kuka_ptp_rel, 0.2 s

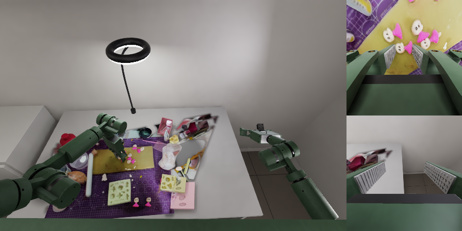R joints 112 -88 72 77 -9 -52 -157, 671 -429 174, 75 -2 -66, -2 -100 2, 85. L joints -124 -104 111 -39 -1 75 9, 572 298 23, 0 0 -100, -55 -84 0, 40. Torso joints 344. Base. Camera 114 -2 905, 67 -1 -74, 0 -100 1

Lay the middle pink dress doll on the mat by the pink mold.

L: PTP_REL {A1 0.08, A2 0.00, A3 0.00, A4 -0.39, A5 0.02, A6 0.34, A7 0.01}
L: GRIP(34.9)
